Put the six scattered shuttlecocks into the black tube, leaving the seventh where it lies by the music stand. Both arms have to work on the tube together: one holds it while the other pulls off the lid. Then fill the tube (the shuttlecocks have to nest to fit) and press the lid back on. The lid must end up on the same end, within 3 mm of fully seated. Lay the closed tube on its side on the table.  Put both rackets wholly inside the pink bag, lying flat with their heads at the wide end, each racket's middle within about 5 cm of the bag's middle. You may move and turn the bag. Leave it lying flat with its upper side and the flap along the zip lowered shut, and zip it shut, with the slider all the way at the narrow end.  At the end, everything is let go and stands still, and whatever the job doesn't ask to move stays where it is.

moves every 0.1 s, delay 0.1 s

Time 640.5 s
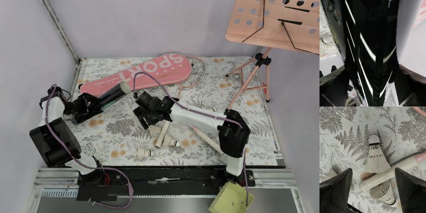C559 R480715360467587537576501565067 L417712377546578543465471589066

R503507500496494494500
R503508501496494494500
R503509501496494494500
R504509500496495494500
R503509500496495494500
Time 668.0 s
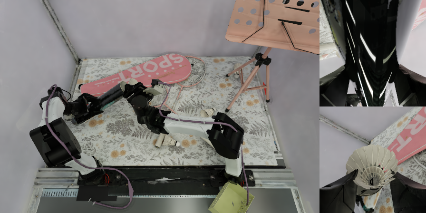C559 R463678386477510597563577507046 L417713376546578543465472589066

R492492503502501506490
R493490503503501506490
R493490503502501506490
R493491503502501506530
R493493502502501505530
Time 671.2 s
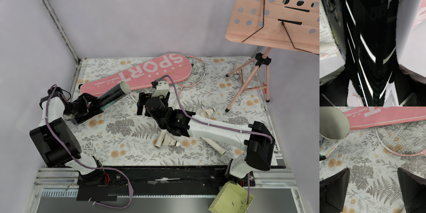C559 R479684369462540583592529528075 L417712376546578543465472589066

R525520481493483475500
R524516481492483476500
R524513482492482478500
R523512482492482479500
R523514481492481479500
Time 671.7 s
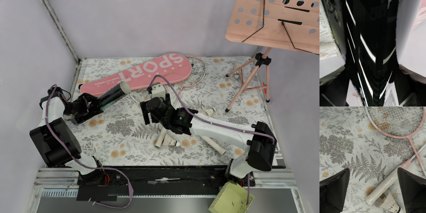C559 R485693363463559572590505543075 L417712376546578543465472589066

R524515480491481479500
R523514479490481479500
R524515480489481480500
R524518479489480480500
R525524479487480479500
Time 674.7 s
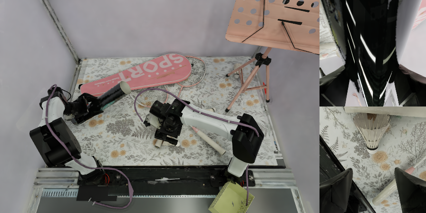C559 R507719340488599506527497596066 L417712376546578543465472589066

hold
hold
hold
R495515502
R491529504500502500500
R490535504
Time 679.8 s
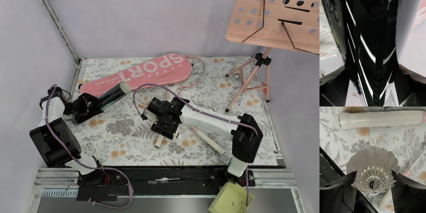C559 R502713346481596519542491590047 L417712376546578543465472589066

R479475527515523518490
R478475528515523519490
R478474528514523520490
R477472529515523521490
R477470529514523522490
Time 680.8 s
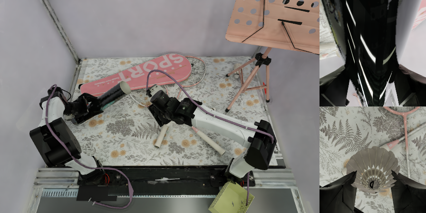C559 R494698360466576555580493559047 L417712376546578543465472589066

R477466528513521528490
R477464528512521529490
R477463528512520530490
R477461527512520530490
R478461526512519531490
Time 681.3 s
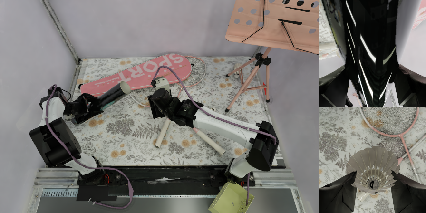C559 R490691368463561570591508541047 L417712376546578543465472589066

R479460526512519531490
R480460525511518532490
R480460524511517532490
R480461524510516533490
R480463523510516533490
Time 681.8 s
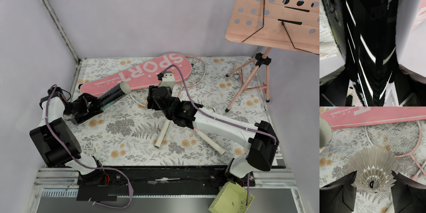C559 R486682376464543583592530524047 L417712376546578543465472589066

R480465523509515533490
R479468523508515532490
R479473523508515532490
R479475522507514531490
R478473521508514532490
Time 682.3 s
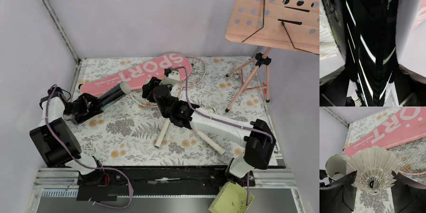C559 R482673383469525592582556513047 L417712376546578543465472589066

R477470520508514533490
R467480514508511529490
R460487509507508524490
R462491504506506519490
R466494501505504515490
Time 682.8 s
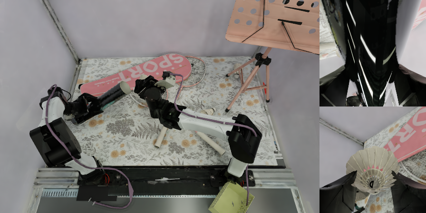C559 R474673388476514596568573507047 L417712376546578543465472589066

R473493501504503513490
R476492500504502511490
R475495499503501509490
R479496499503500508490
R481496500502500507490
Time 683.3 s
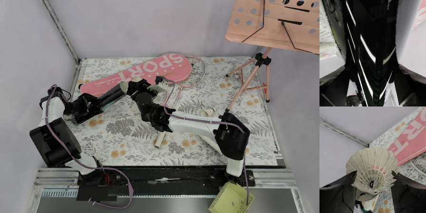C559 R466675387478510597564576506047 L417713376546578543465472589066

R483496500502500507490
R483496500502500507490
R481497499502500507490
R481498499502500507490
R482497499502500507490
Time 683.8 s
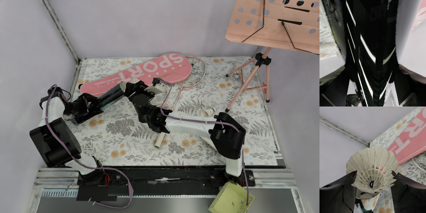C559 R464677387478510597564577506047 L417713376546578543465472589066

R485495499502500507490
R487493500502500507490
R488491500502500507490
R489491500502500507490
R489492500502500507529
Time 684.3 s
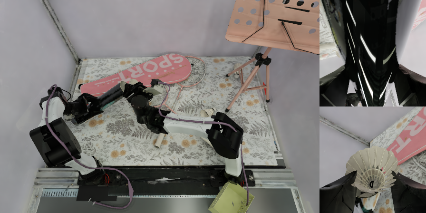C559 R463678387478510597564577506047 L417713376546578543465472589066

R488492500502500506529
R490494500502500505526
R494496500501500504500
R498498500
hold
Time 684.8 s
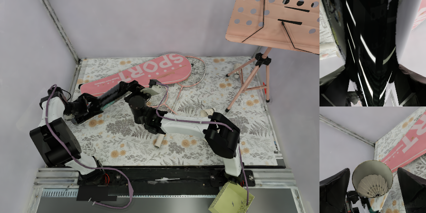C559 R460676386478507597560580508075 L417713376546578543465472589066

hold
hold
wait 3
R512494494
R524487488
R525486488
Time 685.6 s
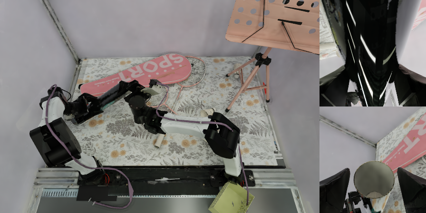C559 R461676386478507597559580508075 L417712376546578543465472589066

R537485485497500497500
R543484486495500495500
R543494487494501493500
R544507491490501489500
R545521497487501486500
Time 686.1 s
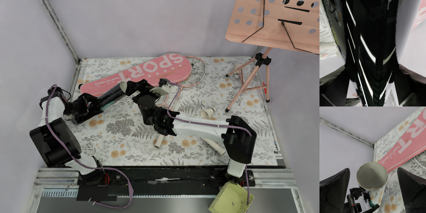C559 R471669381478509597560580506075 L417712376546578543465472589066

R543531500486501484500
R545536499484501483500
R546535497483500483500
R541531495484499485500
R545531495483500485500
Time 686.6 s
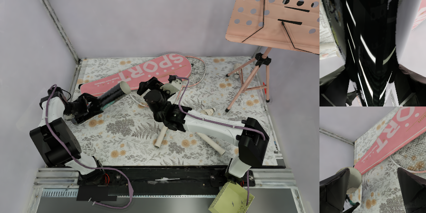C559 R484675383484526595571570493075 L417712376546578543465472589066

R547533494481500486500
R543531493482500487500
R545530494481501488500
R546528492480501490500
R540522492482501492500
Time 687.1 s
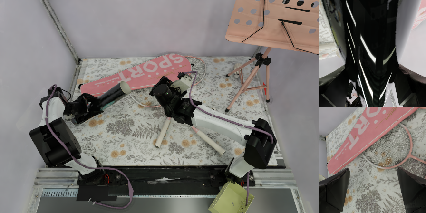C559 R500687384493547588581554477075 L417712376546578543465472589066

R543519492481501494500
R542516492480502495500
R536511492483501497500
R539512492481502497500
R539517490479502497500
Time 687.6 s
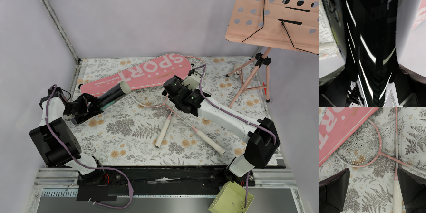C559 R513694385501563578583543464075 L417712376546578543465472589066

R533514490482502498500
R536517490480503498500
R537523488478503499500
R531520489480502499500
R535524490478503499500
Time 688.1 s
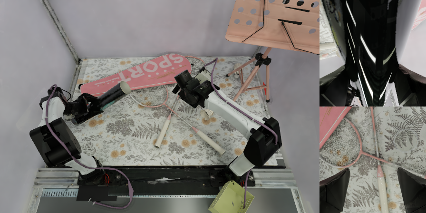C559 R526698385506577564580534451075 L417712376546578543465472589066

R534526489476502500500
R527521489480501500500
R533523489478503501495
R533523487477503502495
R537524488474504504494
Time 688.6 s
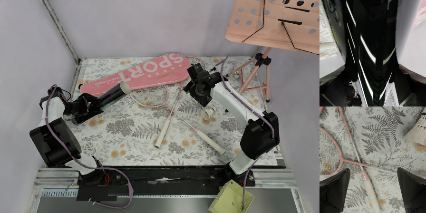C559 R539706385509590543575523438071 L417712376546578543465472589066

R542526488473506505500
R529519484478503505500
R523517482479502505500
R519513482481501506500
R520512485482502506500
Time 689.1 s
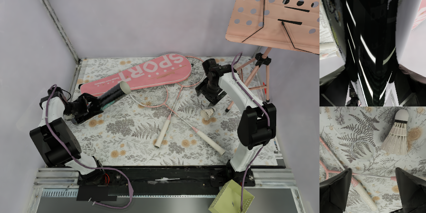C559 R551713385507597522568511428069 L417712376546578543465472589066

R517511485485501504500
R514509484486501504494
R510506484487500504494
R511506486487501504495
R512506486488501503500
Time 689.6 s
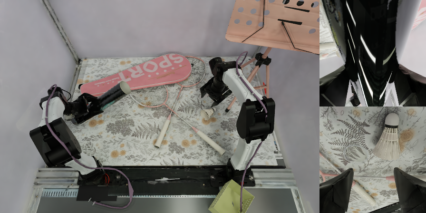C559 R557717385504599511564506424063 L417712376546578543465472589066

R511506485488501503500
R509505485489500503500
R508504486489500503500
R509504486490500503500
R506503485491500503500
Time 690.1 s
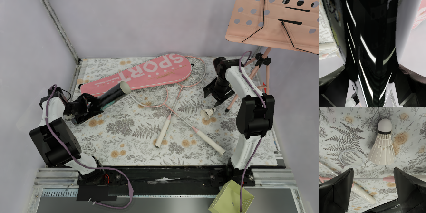C559 R560719385502600505562502422063 L417712376546578543465472589066

R504502484492499502500
R502500485493499502500
R501500486493499502500
R501500486494499502500
R501500486494499502500
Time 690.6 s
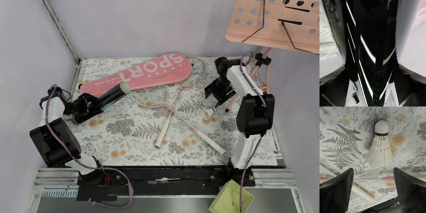C559 R561719384502600502562501421063 L417712376546578543465472589066

R501500488495499501500
R501501490496500501500
R500501493497500500500
R500501496
R500501498
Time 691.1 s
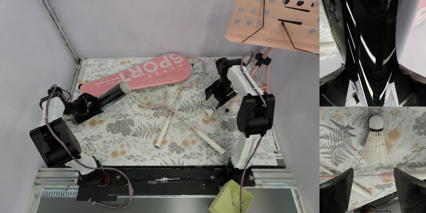C559 R562719381500600498562498422063 L417712376546578543465472589066

hold
hold
hold
R499516498
R499531497500502500500
R498537497
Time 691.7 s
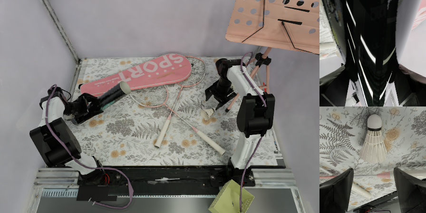C559 R562721380500600496562497422063 L417712376546578543465472589066

R497537503503502500500
R497535510506503500500
R495536508505503500500
R494535507504502500500
R490526506504502500500
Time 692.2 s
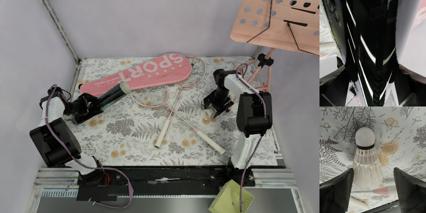C559 R562735377500600494562495422063 L417712376546578543465472589066

R487519502504502500500
R489511501503502500500
R491506503503502500500
R495501506504502500500
R496500506503502500500
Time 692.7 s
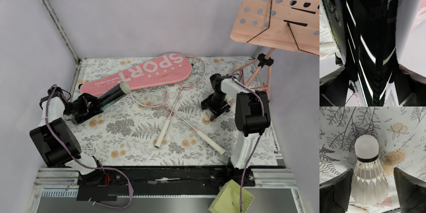C559 R559741376500600495561495421063 L417712376546578543465472589066

R497500505503502500500
R497500504
R497500503502501500465
R497499502501500500465
R499499501501500500475
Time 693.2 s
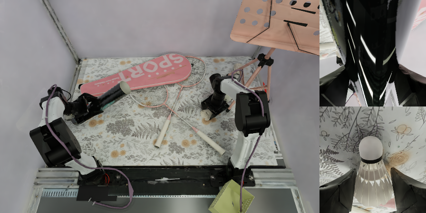C559 R559741377500600496560497420051 L417712376546578543465472589066

R500499501501500500480
R500499501501500500481
R500499501501500500481
R500479501
R500459501
R500439501
R500424502
R501440498
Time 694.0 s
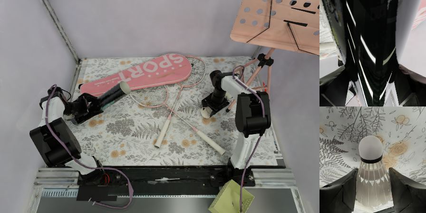C559 R558733379500600498560498420047 L417712376546578543465472589066

R501464491
R502486487495500499490
R502494490495500499490
R501494495
R501495497
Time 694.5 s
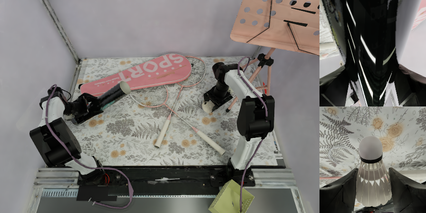C559 R558722378500600498560499420047 L417712376546578543465472589066

R501495499
R501496501
R500498501
hold
hold
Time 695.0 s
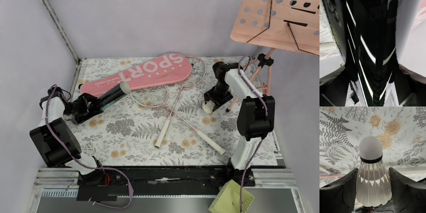C559 R558721377500600497560498420047 L417712376546578543465472589066

hold
R495497501502492498490
R489493502504485495490
R484489503506478493490
R484487503507475492490
R487487503506474492490
R490487502506474491490
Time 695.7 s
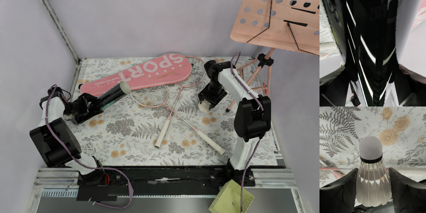C559 R552718378505600503574498432047 L417712376546578543465472589066

R490485503507473491490
R489486503507473490490
R488485503508473490490
R489484505508473490490
R489484505508473490490
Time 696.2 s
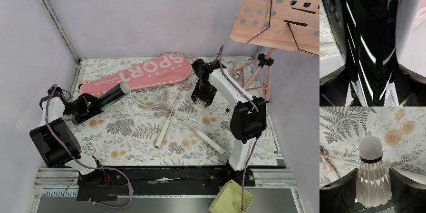C559 R545714379512599512591494458047 L417712376546578543465472589066

R489482507509473491490
R489482507509473491490
R488482507509473491490
R487481508510473491490
R487479509511473491490
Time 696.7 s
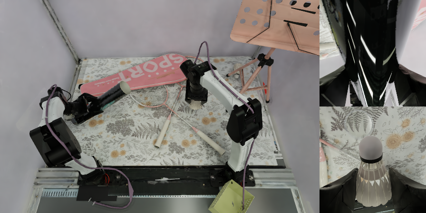C559 R538709380516596523599485492047 L417712376546578543465472589066

R486479510511473490490
R485477512512473490490
R483475514513473490490
R483476514513474490490
R483476514513475489490
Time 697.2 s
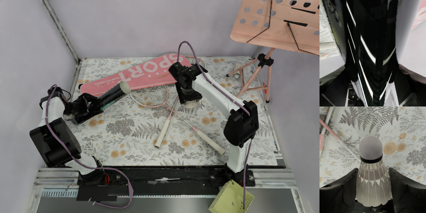C559 R530704381517592536594474523047 L417712376546578543465472589066

R482477514513475489490
R481476514513475488490
R481477515513476487490
R481478515513476487490
R480479516513477486490
